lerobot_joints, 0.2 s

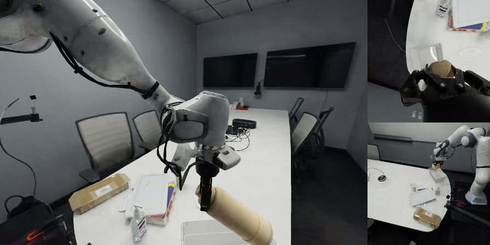R joints -25 23 -15 -114 11 135 17, 465 -372 280, -1 6 -100, 91 42 2, 69. Camera 99 -537 662, 81 52 -28, 54 -84 -2
{"j1.pos": -25.3, "j2.pos": 23.1, "j3.pos": -14.9, "j4.pos": -114.3, "j5.pos": 10.6, "j6.pos": 134.6, "j7.pos": 17.2, "grip.pos": 78}

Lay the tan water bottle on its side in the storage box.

{"j1.pos": -23.8, "j2.pos": 19.6, "j3.pos": -15.3, "j4.pos": -126.3, "j5.pos": 7.7, "j6.pos": 152.1, "j7.pos": 13.0, "grip.pos": 34}
